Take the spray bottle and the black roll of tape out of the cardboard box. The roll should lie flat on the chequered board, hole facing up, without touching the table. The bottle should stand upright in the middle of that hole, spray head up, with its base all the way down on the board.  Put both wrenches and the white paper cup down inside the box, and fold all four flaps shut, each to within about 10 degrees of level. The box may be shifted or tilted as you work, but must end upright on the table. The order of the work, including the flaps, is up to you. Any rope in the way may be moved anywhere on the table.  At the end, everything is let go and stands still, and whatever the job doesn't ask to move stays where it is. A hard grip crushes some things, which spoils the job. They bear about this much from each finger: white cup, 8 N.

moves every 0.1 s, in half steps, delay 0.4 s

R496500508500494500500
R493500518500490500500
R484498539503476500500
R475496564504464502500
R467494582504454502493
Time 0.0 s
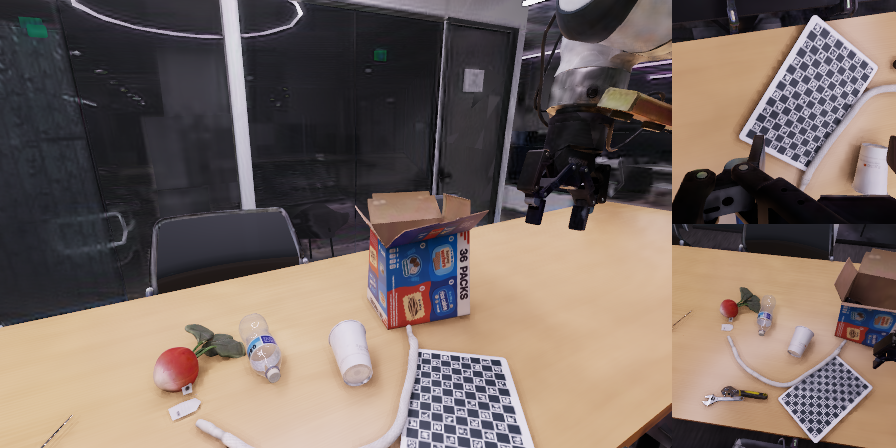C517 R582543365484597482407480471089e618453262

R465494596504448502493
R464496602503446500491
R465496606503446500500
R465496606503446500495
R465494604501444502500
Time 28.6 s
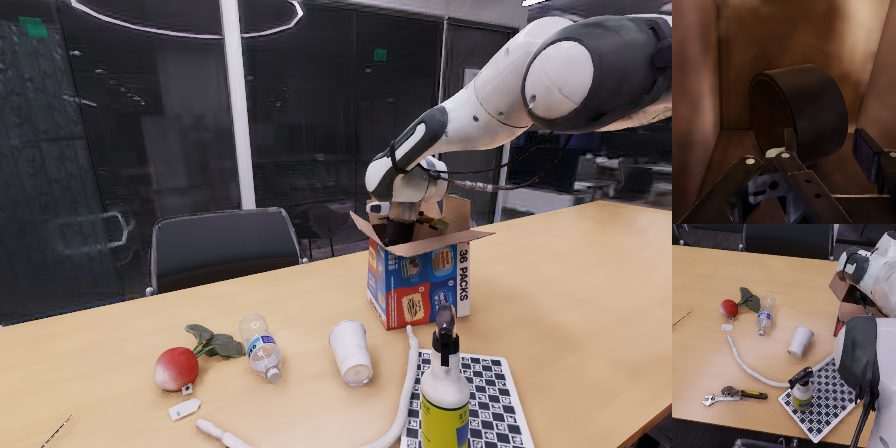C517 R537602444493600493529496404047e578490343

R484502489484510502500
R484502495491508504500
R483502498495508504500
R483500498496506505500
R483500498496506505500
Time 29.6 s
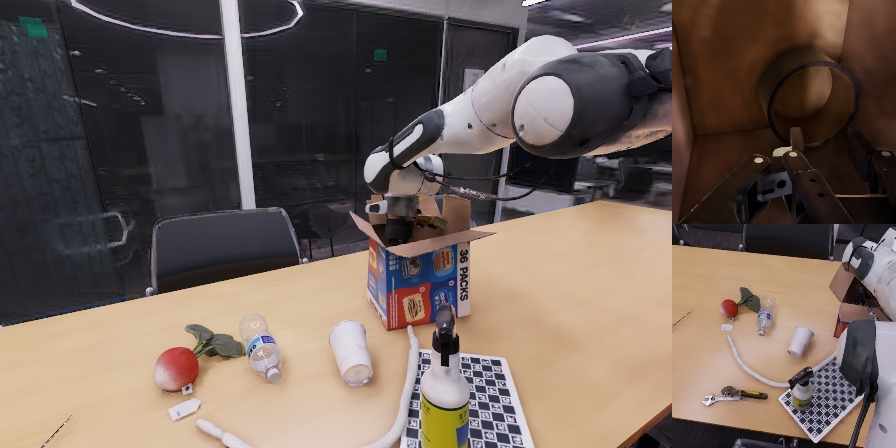C517 R536602439493597477523479405038e578497347

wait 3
R501504504504498502500
R500506510508498504500
R501516522520494510500
R502524533529490516500
R505532534534486519500
R510530527536486521500
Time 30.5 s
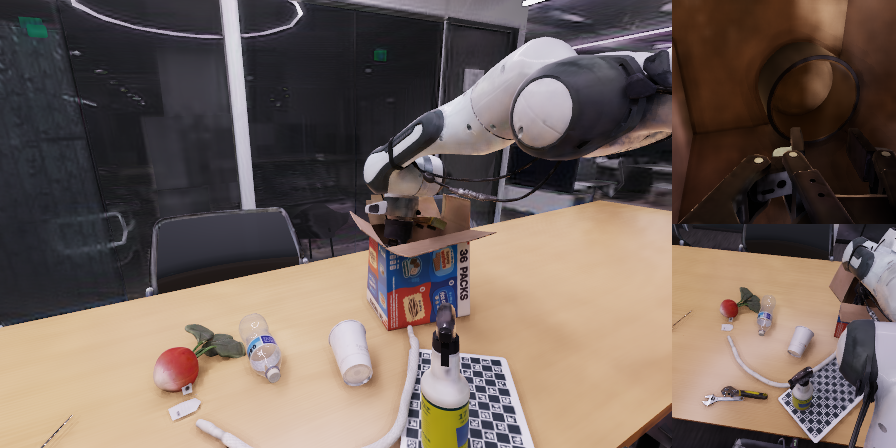C517 R536602439492597477522479405038e578497347

R512514513526488515500
R513506498517492510500
R510502490512494506500
R506500488509494506500
R506502488508496504500
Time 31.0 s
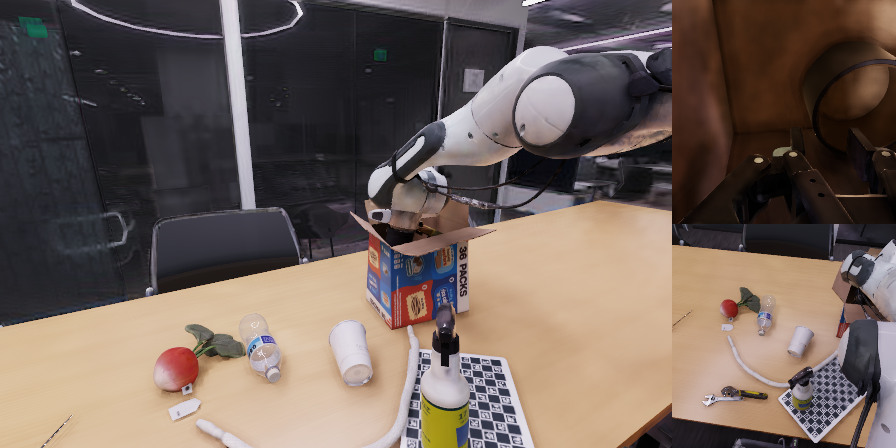C517 R534610448483598493528498404038e579497348

R507502490507496502500
R508502491507496502500
R507498492504496502500
R507500492
R506500495
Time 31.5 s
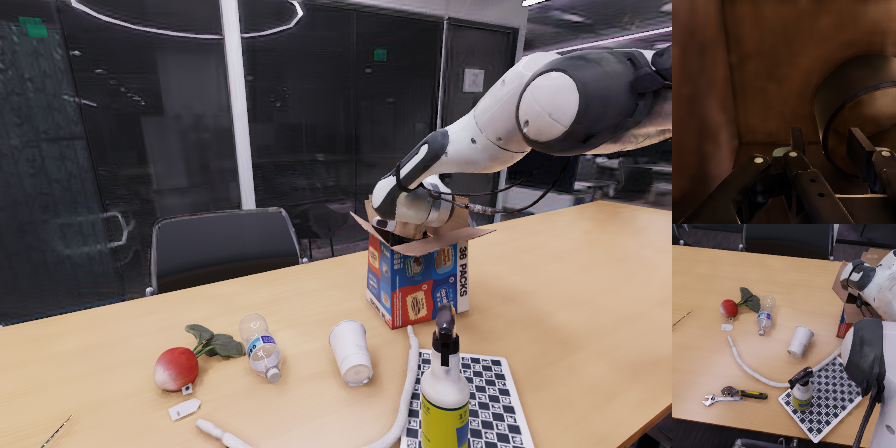C517 R535615449480598498530504405038e580497348

R506500495
R505500496504498502500
R505500496504498502500
R503498498505498504500
R504498499507498502462
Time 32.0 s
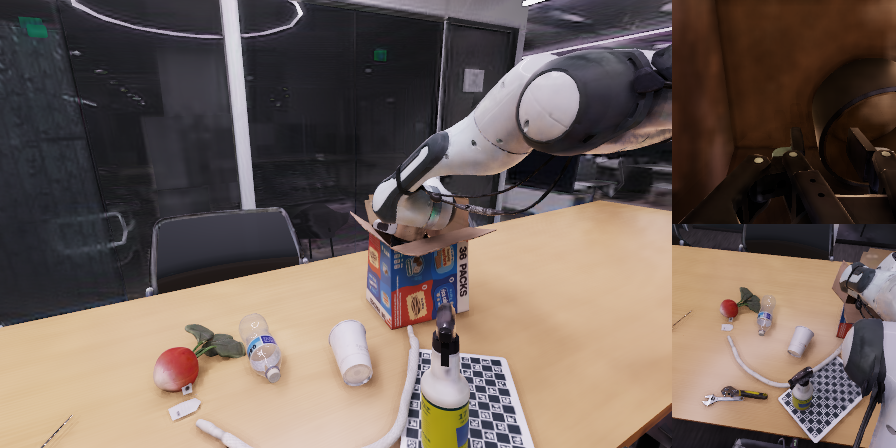C517 R535616448480598498530504405038e580497348

R506496498506496501462
R506494495503496500464
R505492494501498502475
R502490493501498502484
R501490492500500500493
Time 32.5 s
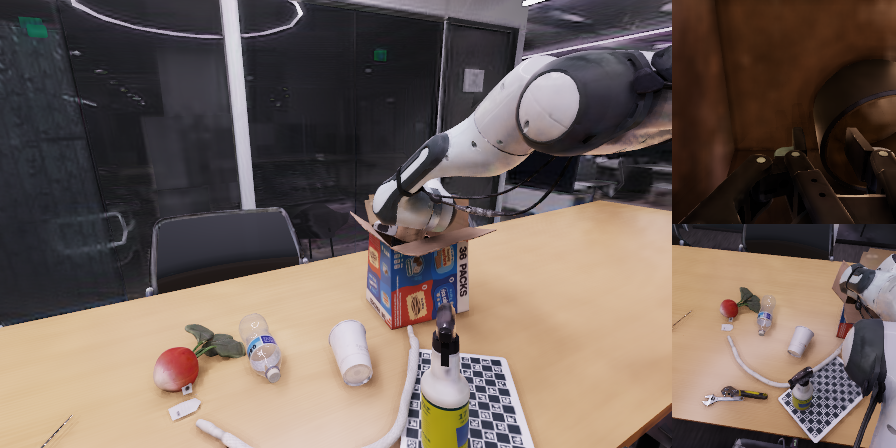C517 R535617448480598499530506405031e580497348

R500494493500500500494
R498492497500500500494
R499492498
R500494500
hold
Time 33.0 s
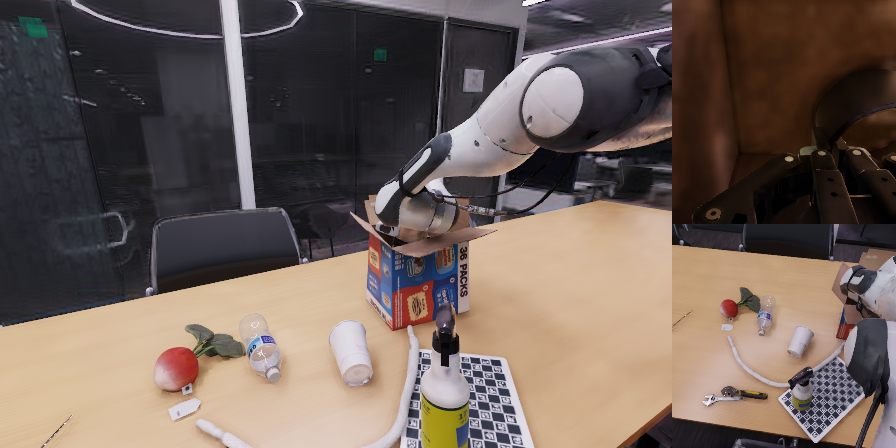C517 R536617448479598500531507405007e581496348

hold
hold
hold
hold
hold
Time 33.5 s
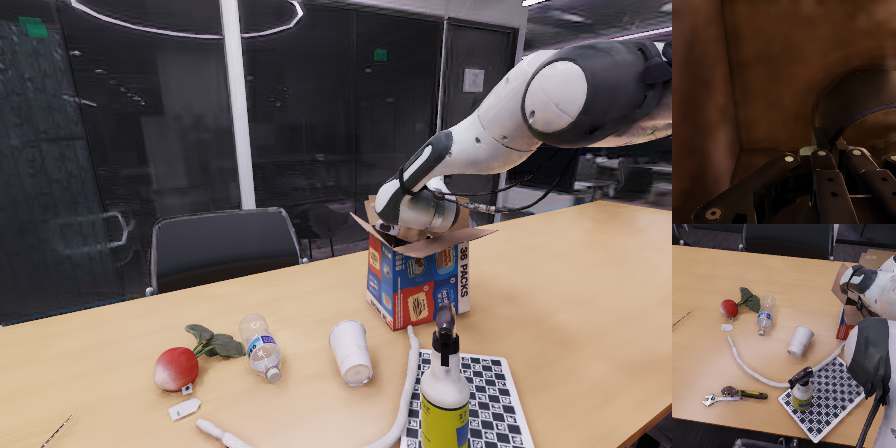C517 R536616447479598500531507405007e581495347

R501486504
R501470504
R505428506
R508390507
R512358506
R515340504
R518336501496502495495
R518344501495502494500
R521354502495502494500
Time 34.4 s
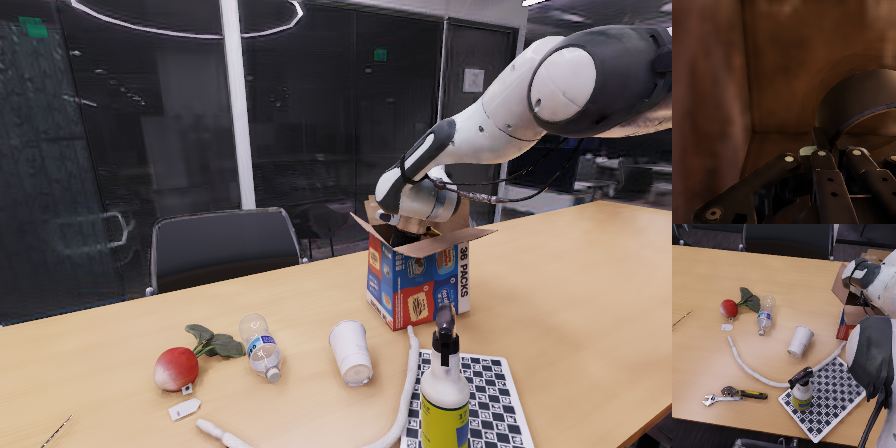C517 R535607449478597502532509406007e582491345

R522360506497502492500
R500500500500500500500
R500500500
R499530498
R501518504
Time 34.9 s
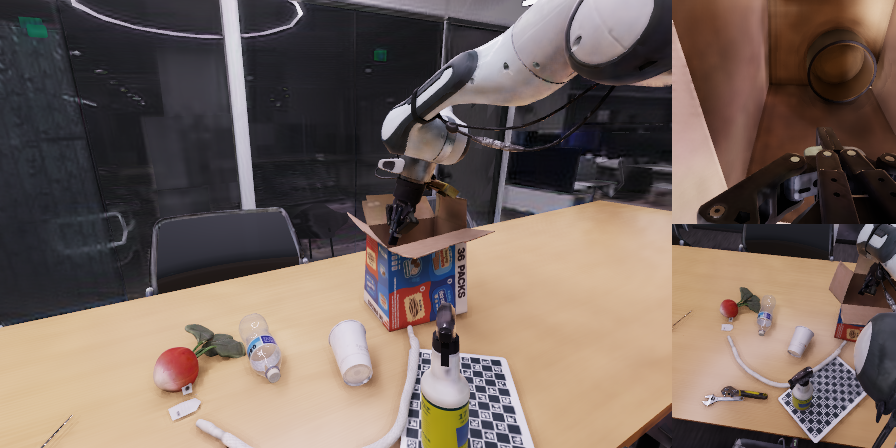C517 R536574449476597501532509406001e585479338

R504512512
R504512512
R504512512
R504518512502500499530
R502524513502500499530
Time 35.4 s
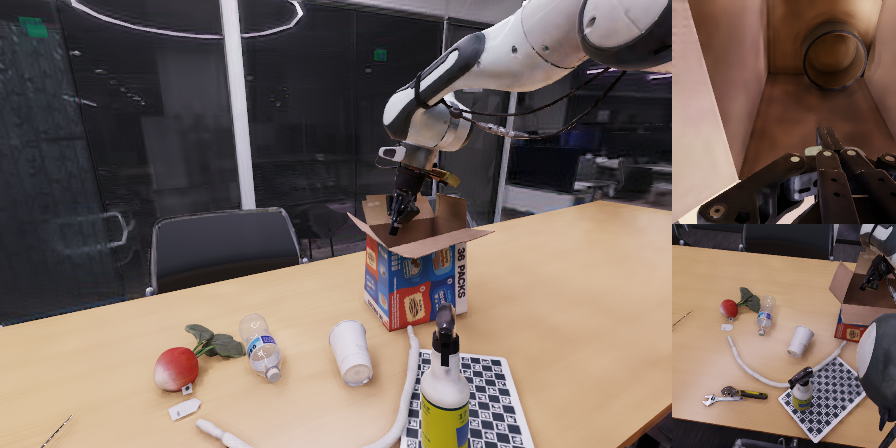C517 R535570448475597501532509406001e586477336

R501528512502500499528
R501530512502500499519
R502530509503500498509
R502522509
R502516506
R502510506
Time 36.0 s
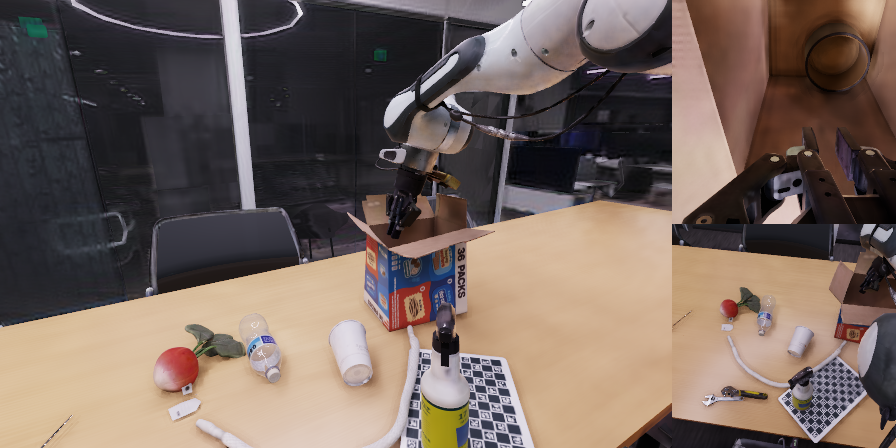C517 R535572449475597501532510406026e586477337

R502508506
R502508506
R502508506
R502510506
R501508504
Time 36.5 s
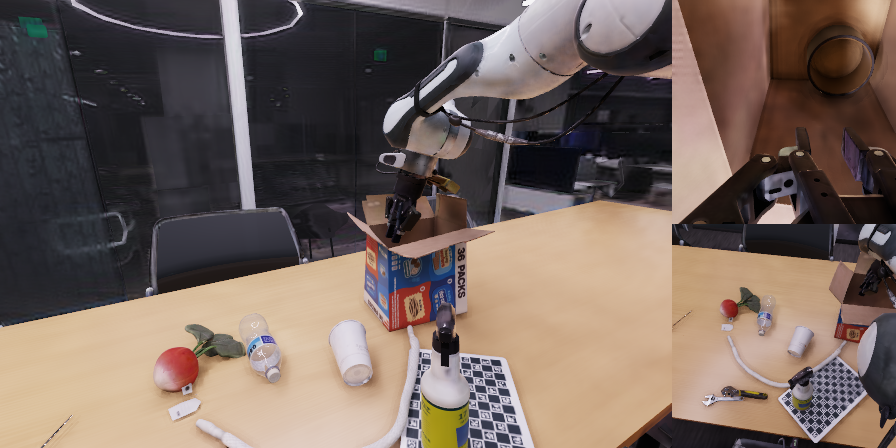C517 R535574449475597502531510406031e586478337

R501506504
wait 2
R500496503
R500496503
R500496503
hold
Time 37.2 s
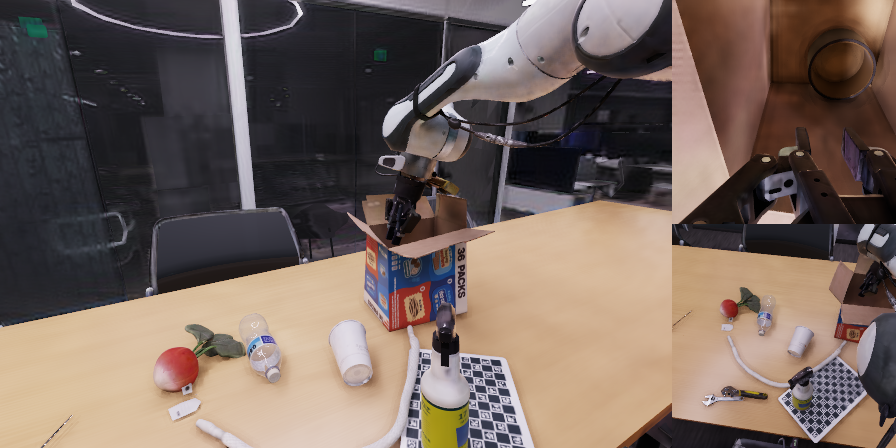C517 R535575449476597503532510406031e586478337

hold
hold
R498532497498498501500
R495562494500496500500
R494568492
R494584495502498499505
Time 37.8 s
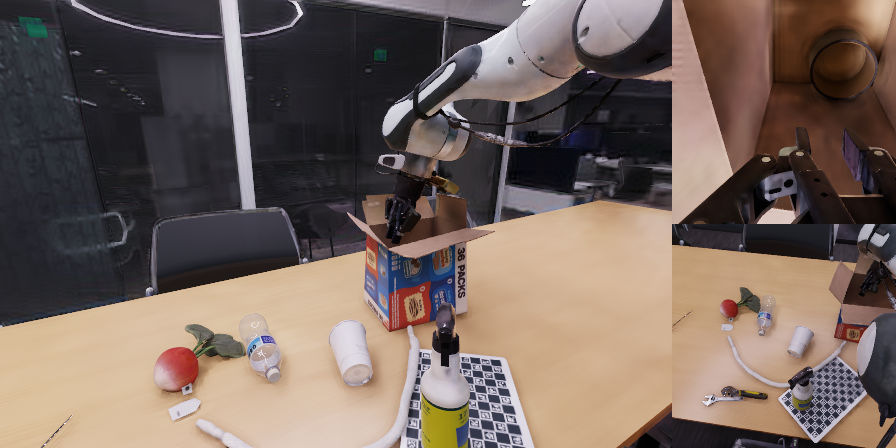C517 R535575450476597503532511406031e586478337

R496588498503498500505
R496594501504498499500
R497568500
R496568498504498499500
R497572500
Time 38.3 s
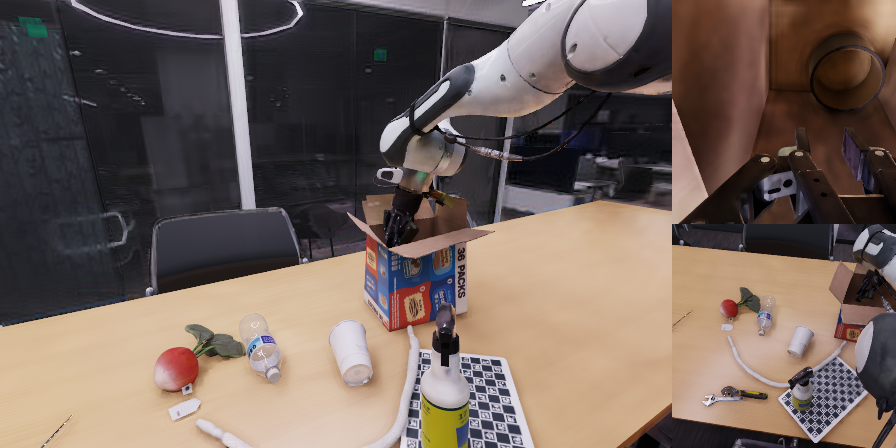C517 R535585450476597503534511406034e585482340

R497576500506498501500
R497564500
R498560497
R498550497
R499542498
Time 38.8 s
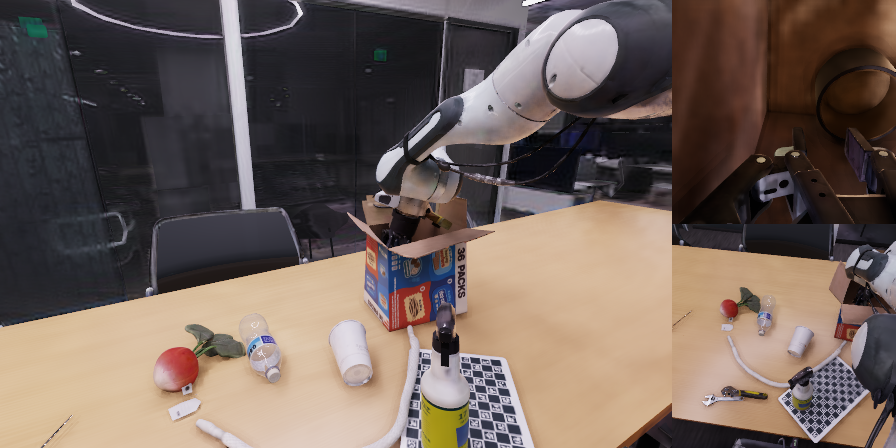C517 R534599451477597504535513407036e583488344

R499536498503500500500
R497530500
R497526500
R497522500
R497516500
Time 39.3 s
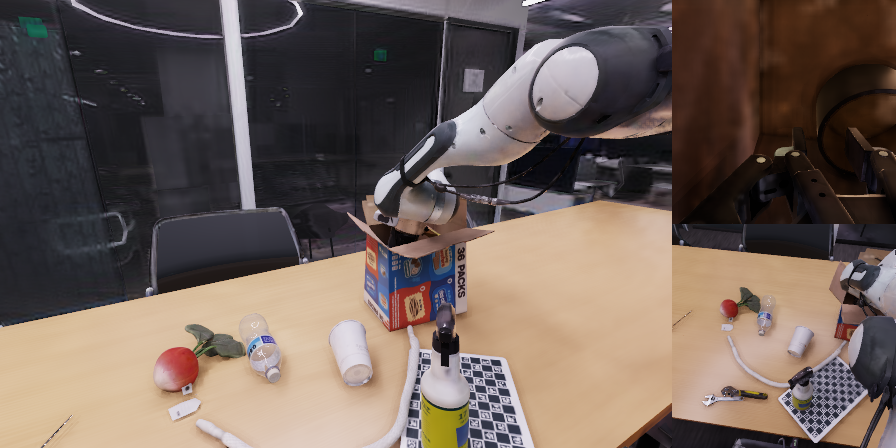C517 R534610451477597506536514408036e582493347

R498516501
R498516501
R497514502
R497510502
R497506502
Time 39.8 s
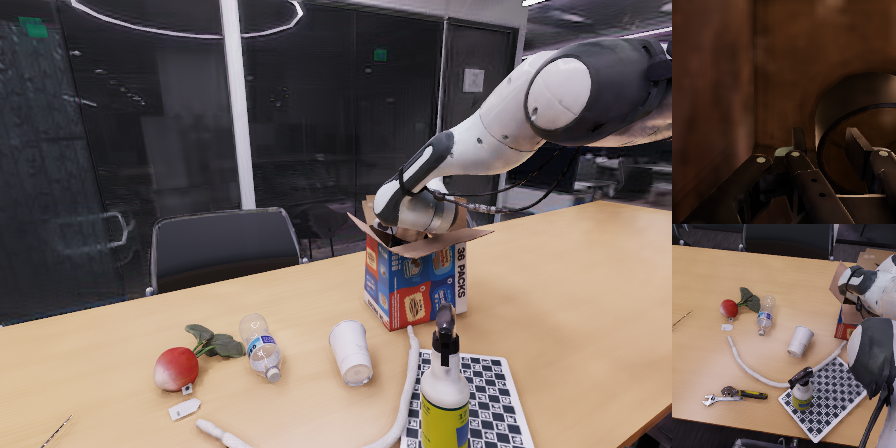C517 R534615451478597506536514408036e582495348

R497504502
R497504502
R497502502502500503464
R497502500501502502464
R497502500500502503467
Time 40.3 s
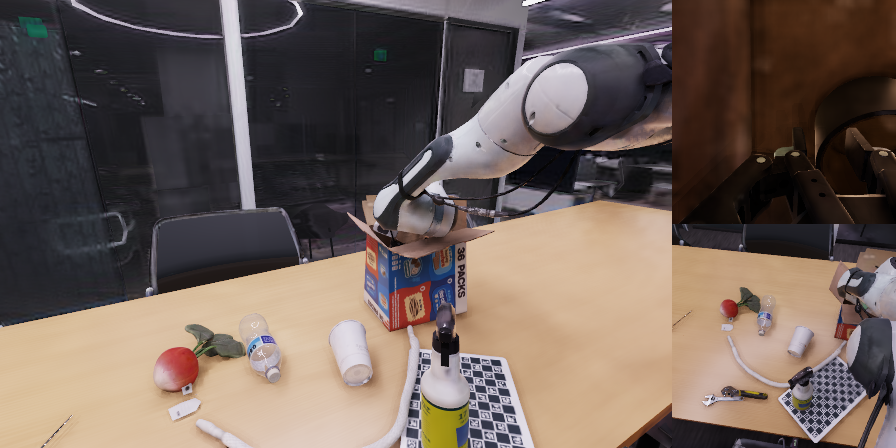C517 R534617451478597506536514408036e582496348

R499502498500502503477
R499500498500502503487
R499500498500500503491
R499500498500500500491
R500500497500500500491
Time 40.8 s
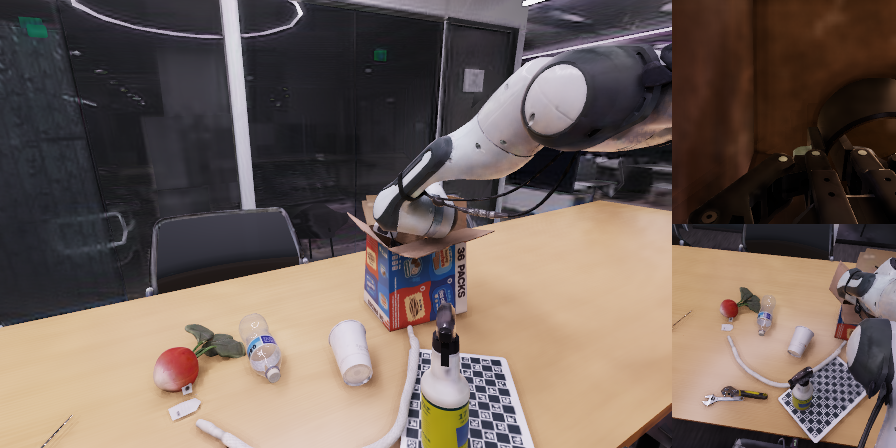C517 R534617451477597507536515408011e582497348

R500502497
R500502497
R500502497
R500502497
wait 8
R502484499
R502468499
R504424502
R508382504
R512342503
R517318500
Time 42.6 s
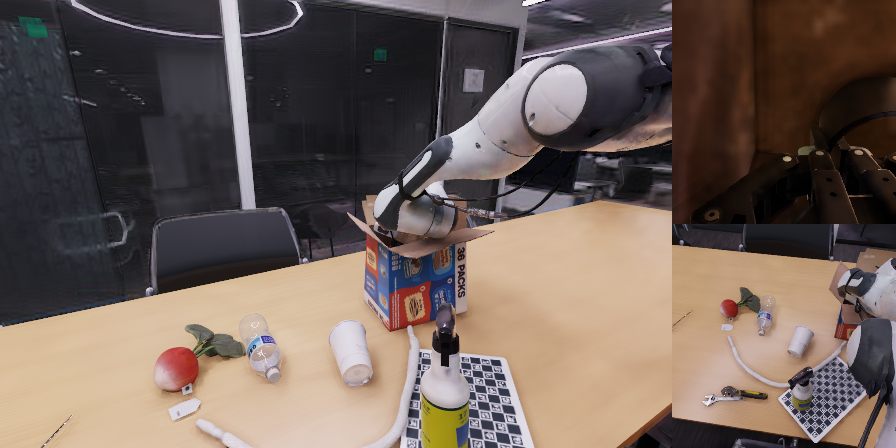C517 R533617451477597507535515408009e582496348

R520354493
R523356490494502495493
R524358489494502495493
R527346492494504492493
R528330497494504492493
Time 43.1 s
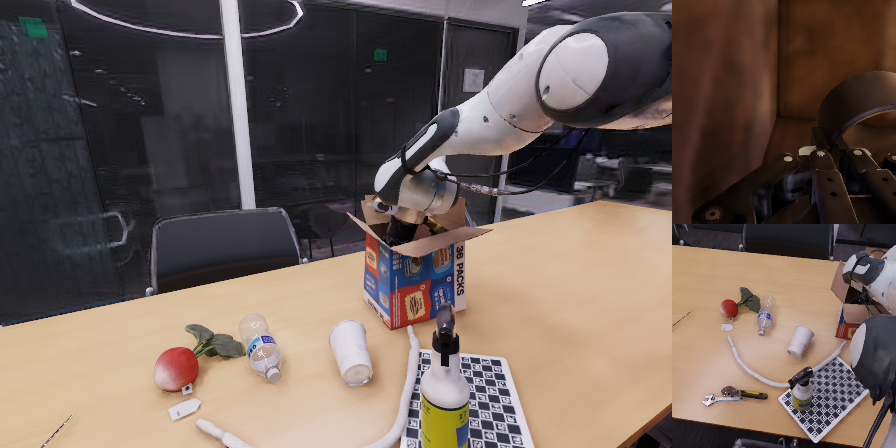C517 R532599454474596509536518408008e583489345

R529322496494504492493
R531322494496504491493
R536342478496504491493
R539362466494506489493
R544396439493506488493
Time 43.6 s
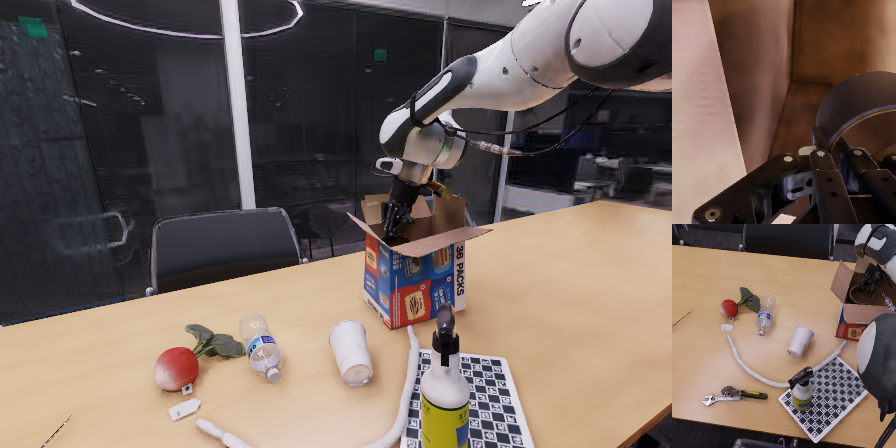C517 R533574454473596508536518409008e586480339

R551422422493506488493
R548448424493506488493
R552468409492506489493
R556480398492508489493
R558486387492508489493
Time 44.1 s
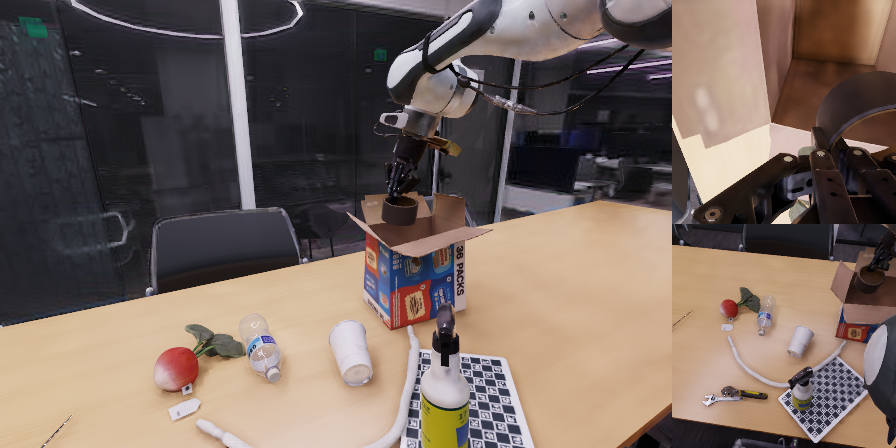C517 R534550451473596508537518409008e589472332

R550484410494508489493
R549482408497508490493
R548484407499508488493
R550488397499508488493
R544486415500506490493
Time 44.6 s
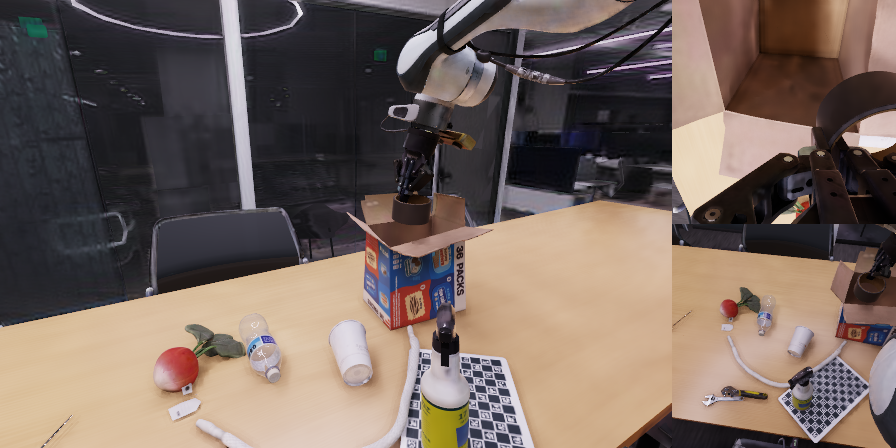C517 R539547438475597503537513408008e592464323

R543490410500506490493
R543496408500506490493
R546502401499506488493
R545512396499506488493
R543516398499506488493
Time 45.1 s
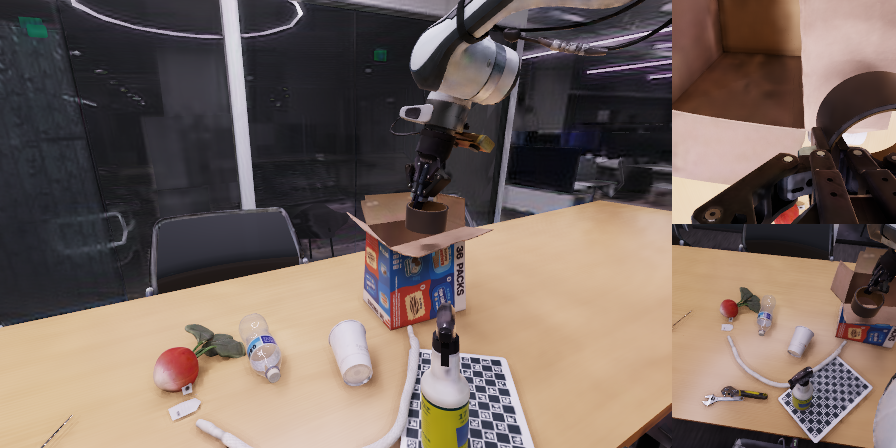C517 R544548424476597501537510408008e595458311

R541518404500506490493
R539526408500506490493
R538534414500508490493
R534536419500506490493
R531544424500506490493
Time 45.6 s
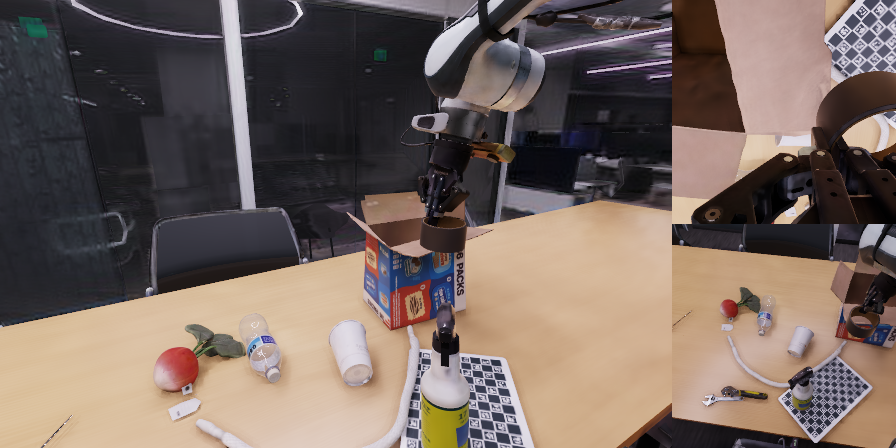C517 R548554408478598498537506407008e599453301

R527548430500506490493
R525552434498506491493
R520530453500506493493
R516532458500506493493
R514538459500506493493
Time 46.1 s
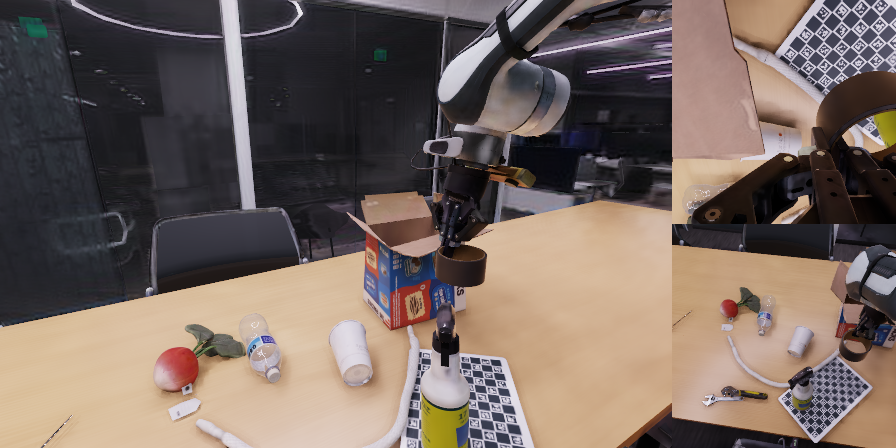C517 R552565394481598495537503407008e601451294

R514550455500506493493
R510540463501506494493
R506546465499506496493
R505554466498506497493
R504564465496506495493
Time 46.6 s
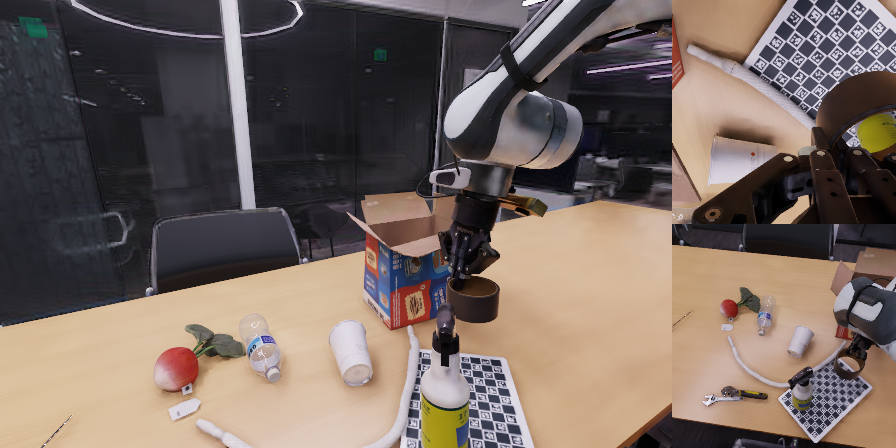C517 R555577385484599494536500407008e601451293

R501550474498506497493
R499556478
R495562484499504498493
R497572482
R496556488
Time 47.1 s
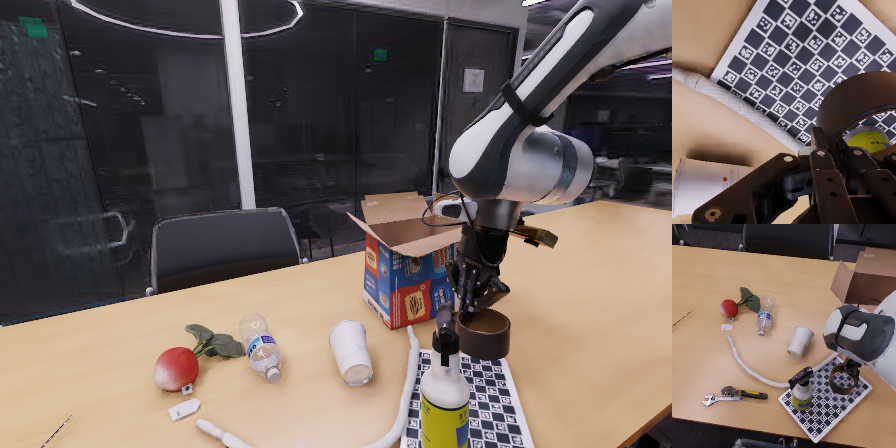C517 R557589377487599493535498406008e599452295

R494554495
R492548503
R491544504
R491538504
R491532504
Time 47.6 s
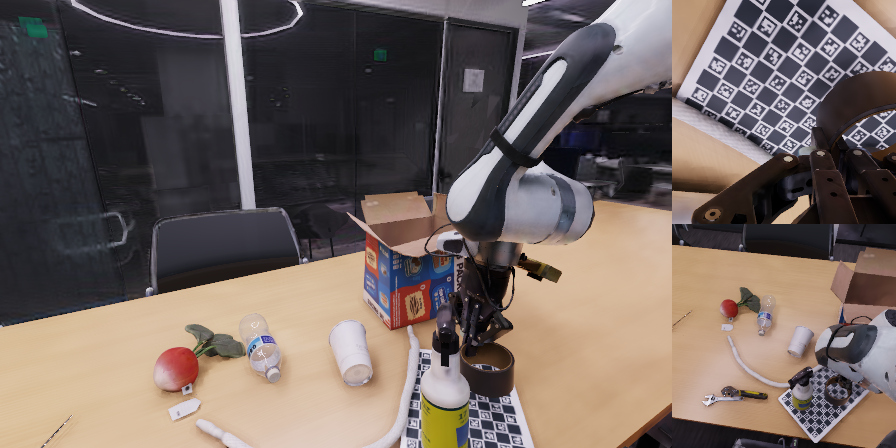C517 R558602372488599492534497406008e596454302

R490524507
R489514508
R488508511
R487506512
R487508512
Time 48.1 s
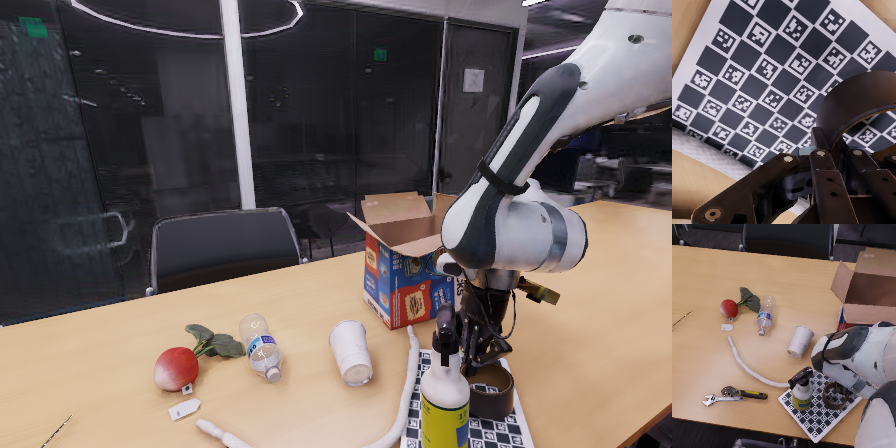C517 R559612371488599492534496406008e593457309

R485508514
R486504515
R486500515
R486496515
R488498514
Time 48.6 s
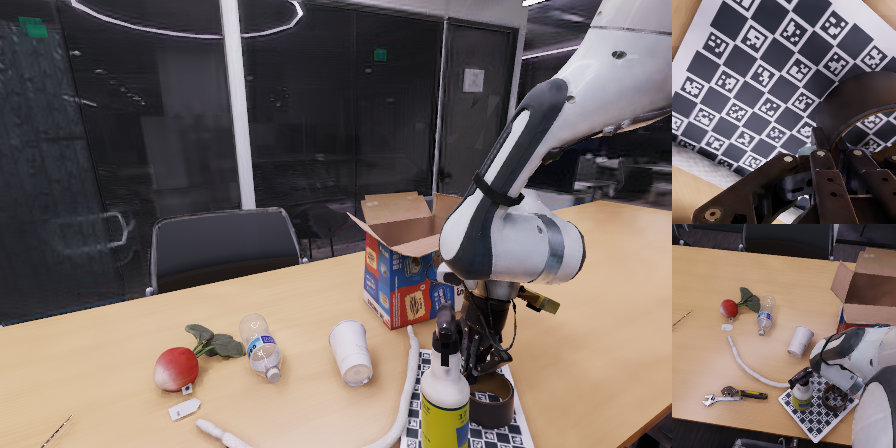C517 R559615371488599492534496406008e591458312

R488498514498502501523
R488498514498502501523
R488498514498502501522
R488496514498500501512
R490496510
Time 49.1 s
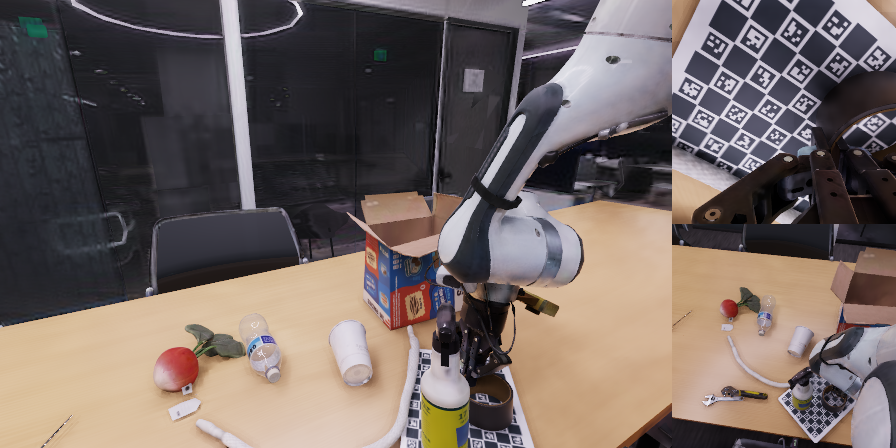C517 R559616371488599492534497406008e591459313

R494498505
R496498498
R499498496
R499498496
R500498497
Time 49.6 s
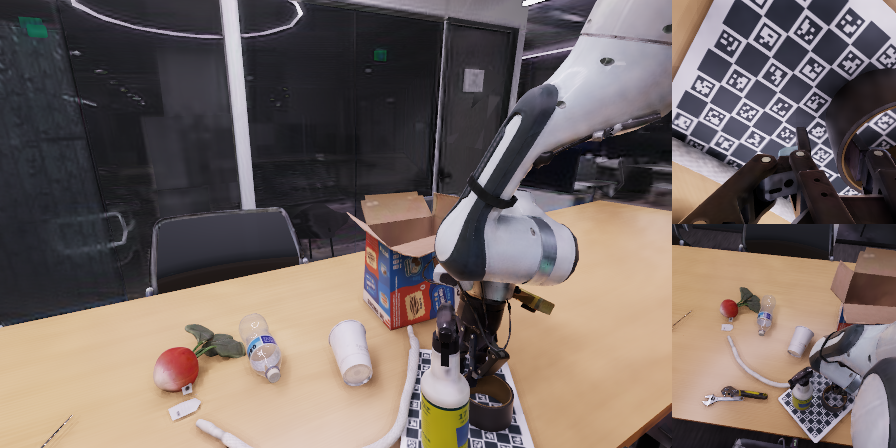C517 R558616373488599493534497406031e591459314

hold
hold
hold
hold
hold
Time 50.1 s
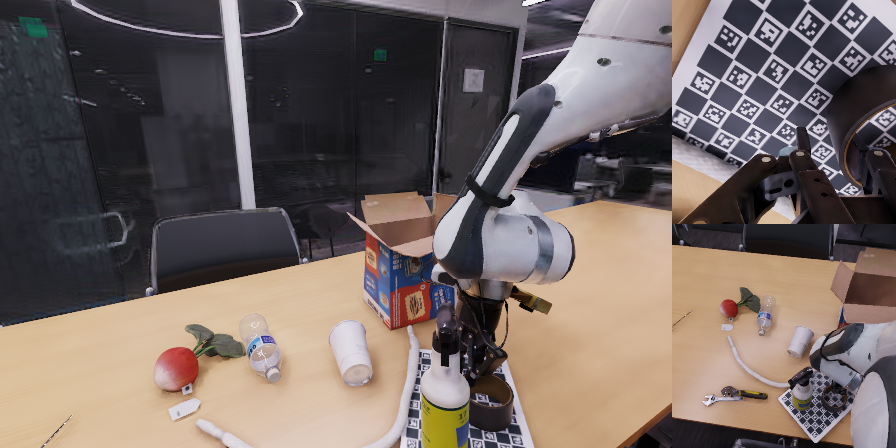C517 R557616373487599491534496406031e590460314

hold
hold
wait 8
R500468497
R498440494500498500500
R491402484502488496500
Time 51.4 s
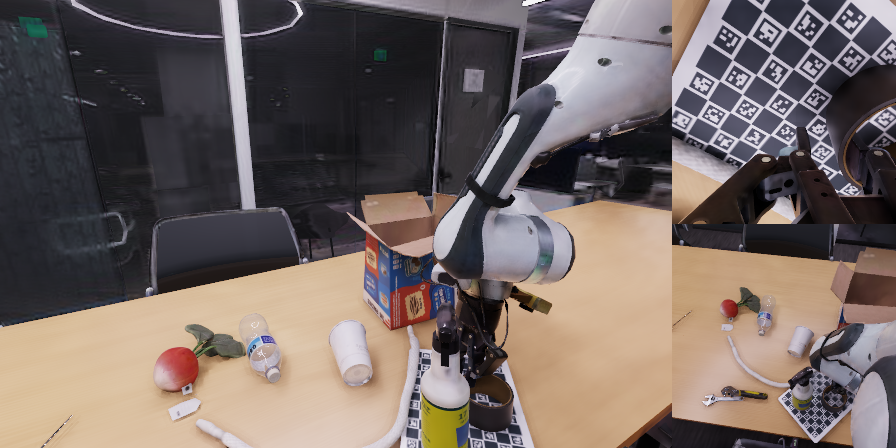C517 R557616373488599491534496406031e591459313

R486374475504480495500
R481358464506474495507
R476354455506470495507
R476356448506470495509
R475360446506468495500
R472364446506468495507
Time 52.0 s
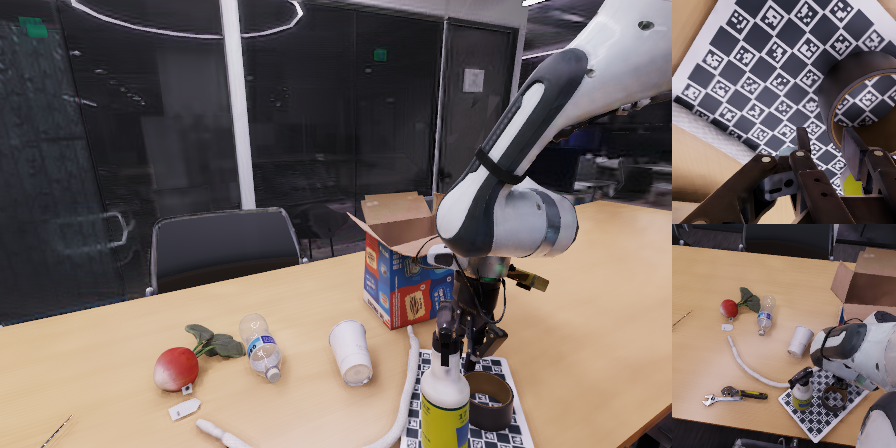C517 R556607372490599490539495408031e593456307

R472366449506466495500
R467370450506466495507
R462374453505464496500
R454400449505462496509
R450428447505462496506
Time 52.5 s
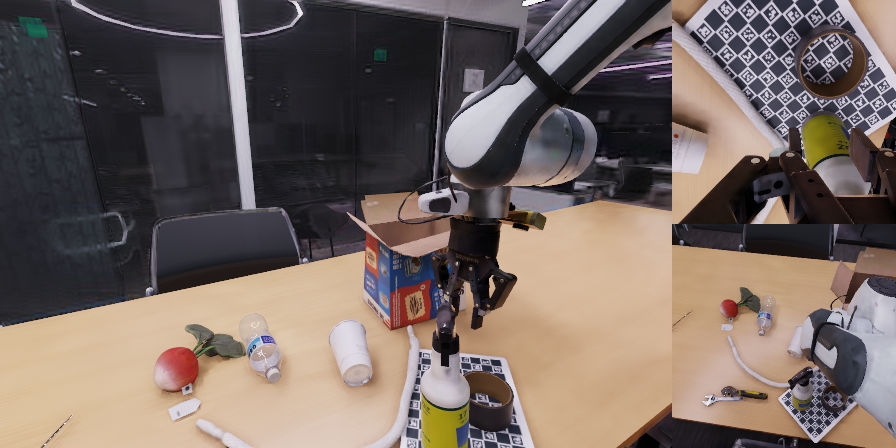C517 R552578365497600491557495418043e603450282

R454456452503466498505
R456482455502470499507
R461496462500474500508
R463504468498478501506
R468508471498480501500
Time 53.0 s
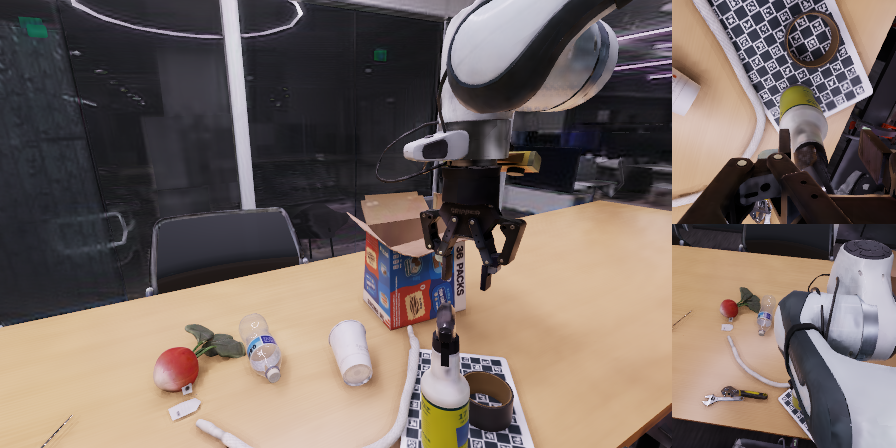C517 R546558356504600495571494430055e610451267

R471508474500482503500
R474508475500484503500
R475508476500484503500
R475508476500484503500
R475506476500484503500
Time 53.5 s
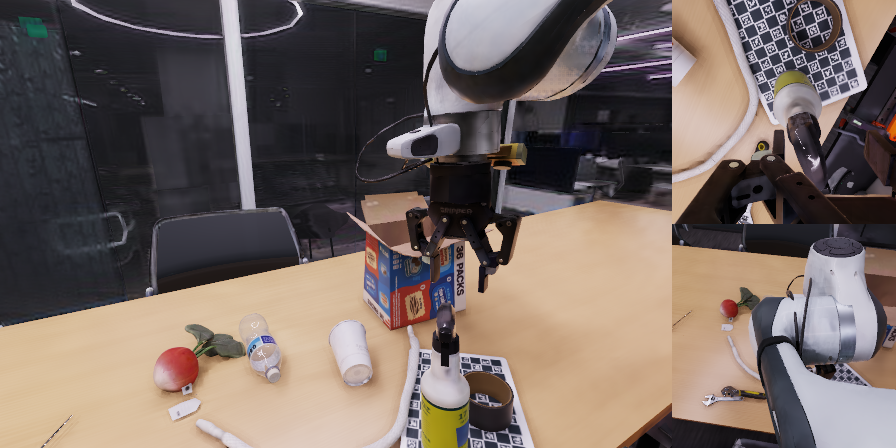C517 R542556350506600497578493438062e611451265

R478506481500486503500
R482504486500488503500
R484504489500490503500
R486504491498492504500
R486504491499492506500
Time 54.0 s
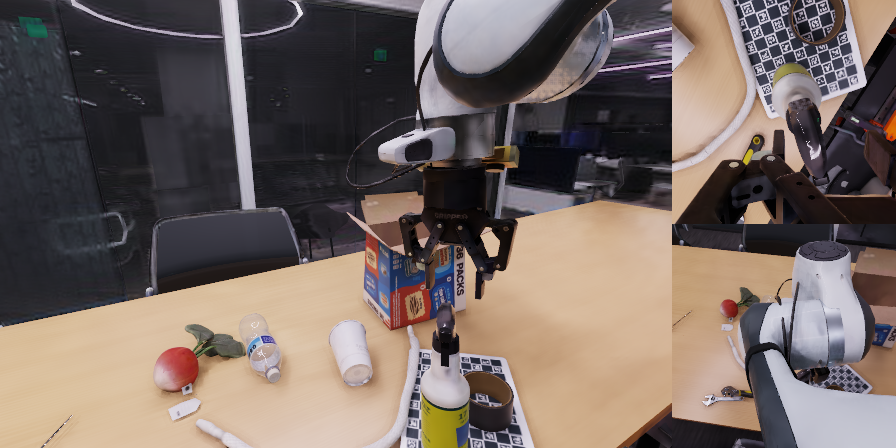C517 R539557347508600498581492442062e611451265

R486504491499492506500
R486504491499494506500
R488504494499496506500
R490502497
R493502500
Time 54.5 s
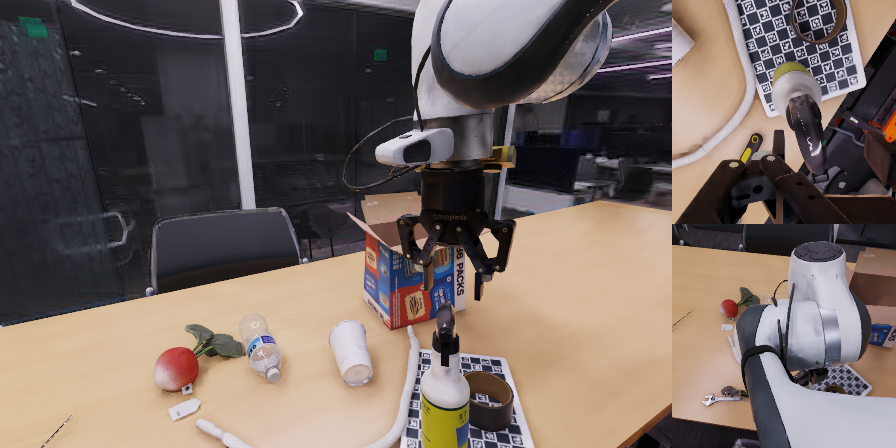C517 R539557346508600498583492444062e611451265

R496500501
hold
hold
hold
hold
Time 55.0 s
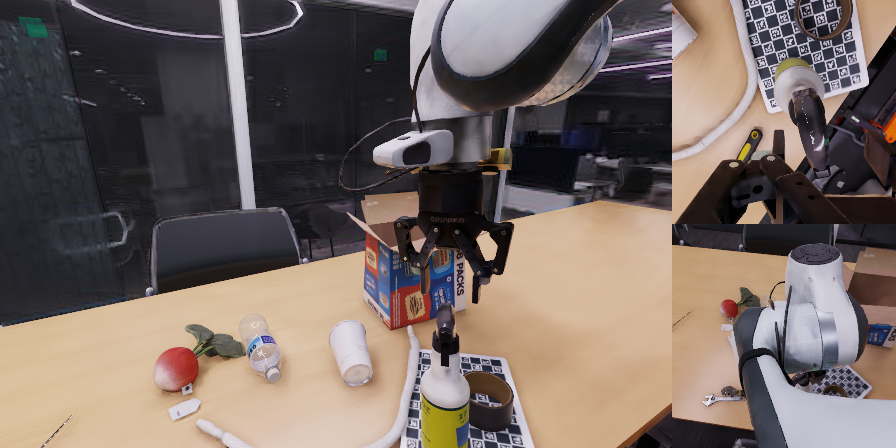C517 R538557346507600498584493447062e611451265

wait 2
R500510500499496498500
R500520500499492498500
R500542500499484498500
R498558501499480498500
R498558501499480498500
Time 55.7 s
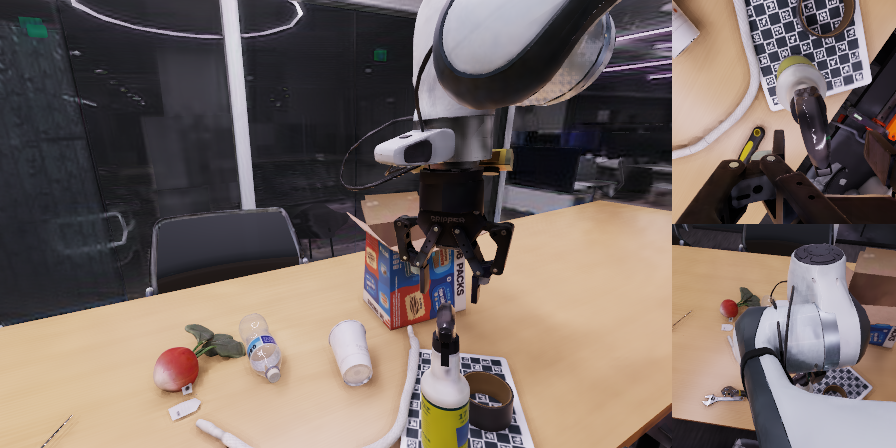C517 R537557345506600498584494447062e612451265

R498556504498482497500
R498550507498484497500
R497542510498486497500
R499536508499488498500
R500532510500488497500
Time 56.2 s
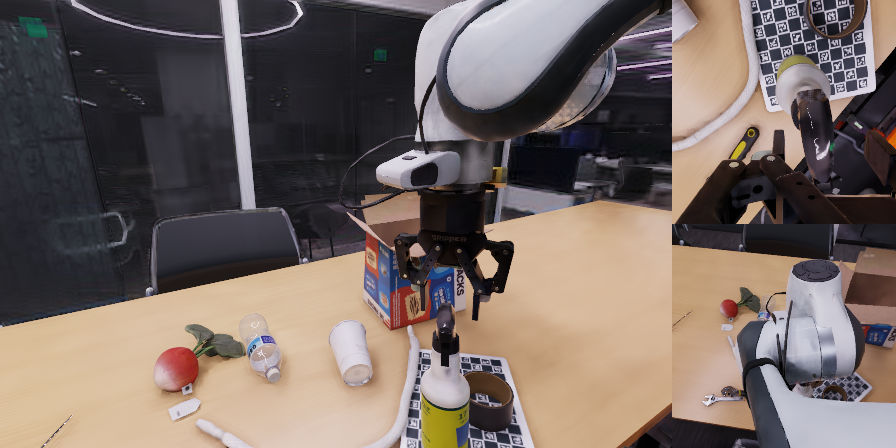C517 R537563344505600498589495454062e611451266

R499526508500490497500
R499526508499492496500
R499526508499494496500
R500524510499494496500
R500520510499496496500
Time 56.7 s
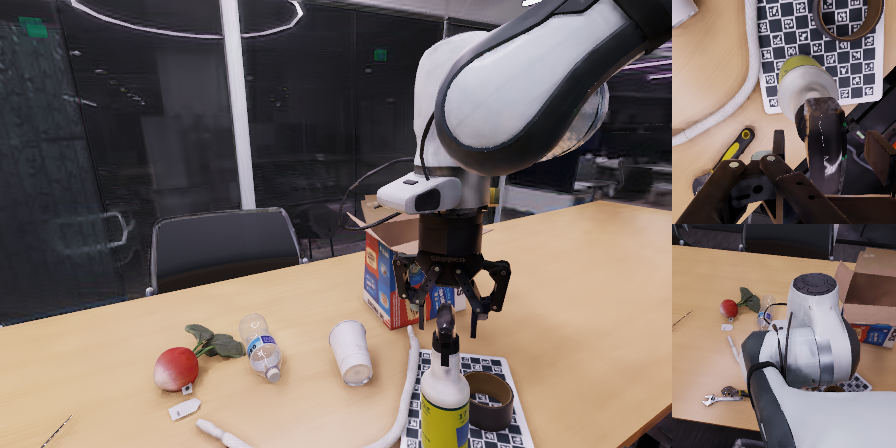C517 R537570344505600498592495461062e609451269

R502516509
R502512509
R502510509
R500508510502498496460
R499508508502498496460
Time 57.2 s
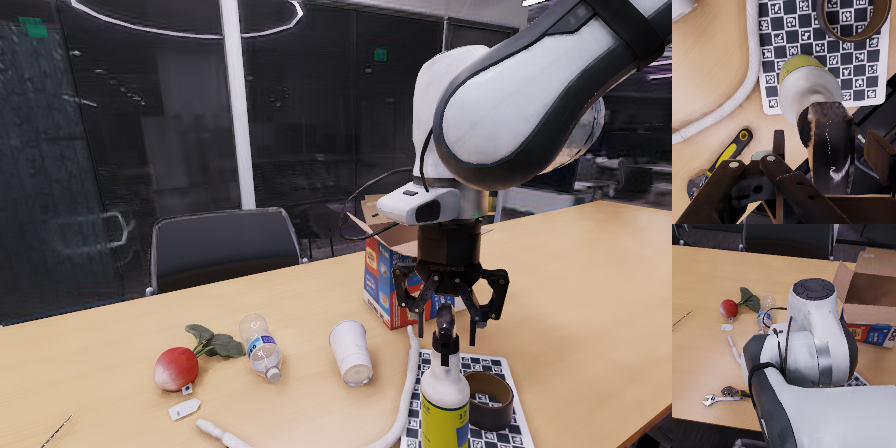C517 R537573344505600497593495464062e608450271

R502508509502498496460
R500506507500498497460
R499502506500500497461
R498502504500500497464
R500502503500500497464
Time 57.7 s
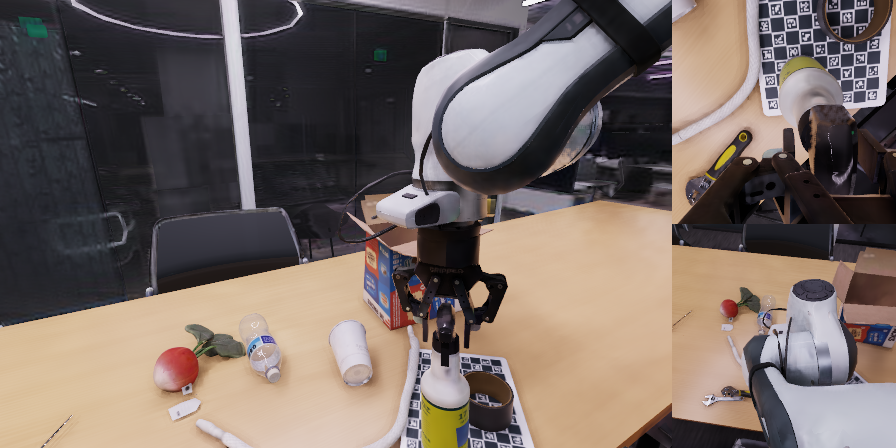C517 R537574345505600498593494464045e607450272

R500502503499502498464
hold
hold
hold
hold
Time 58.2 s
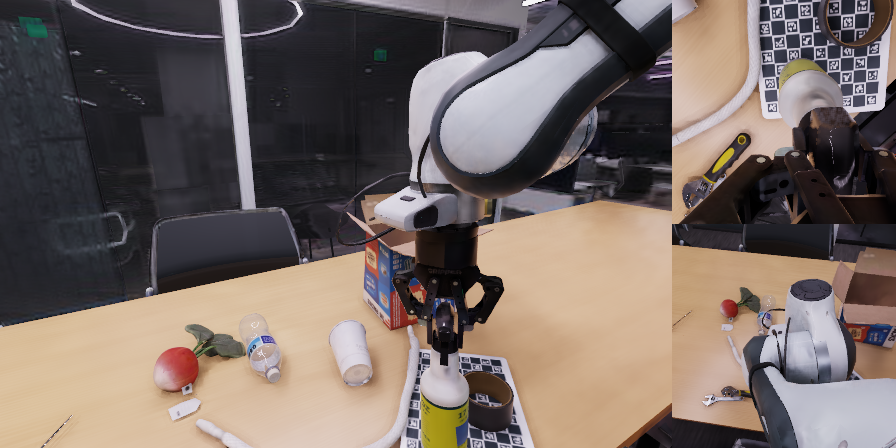C517 R537574345506600498594494465036e607450272

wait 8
R500488497
R500474497
R500438500
R500402500
R518390511
R538390521
R564422532
R580452537
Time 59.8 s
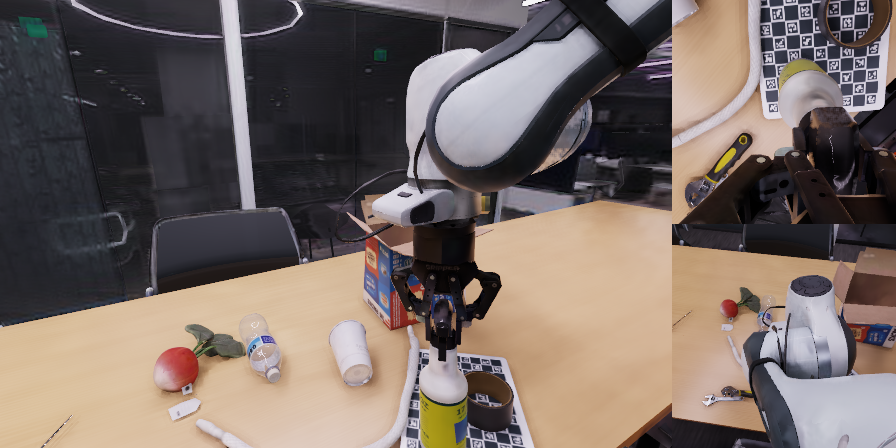C517 R537572346507600497593493465036e607450273

R582474536
R564484522
R554488515
R547488510
R545488506
